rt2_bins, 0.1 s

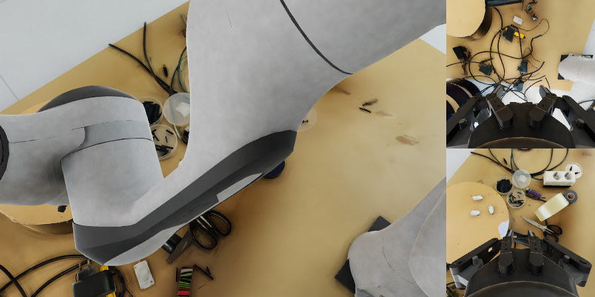R 454 -60 166, 14 -31 -94, -89 -46 2, 33. L 329 319 312, 0 0 -100, -100 -1 0, 85. Camera 151 0 750, 32 -35 -88, -74 -67 -1

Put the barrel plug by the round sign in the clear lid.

0 125 117 128 129 128 124 255 128 128 128 128 128 128 0
